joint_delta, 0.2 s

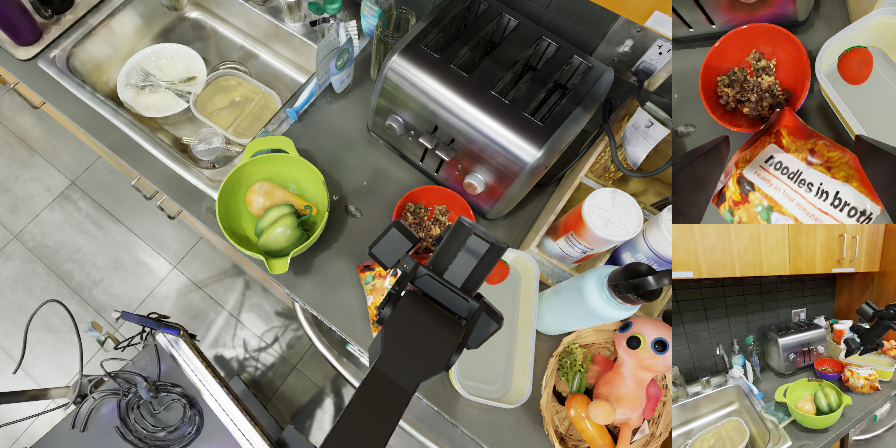R joints 2 86 63 -35 -4 11, 374 24 131, 52 9 -85, -10 -98 -16, 84. Camera 173 35 742, 26 23 -94, 61 -79 -2

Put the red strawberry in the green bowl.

R416501444608472673502
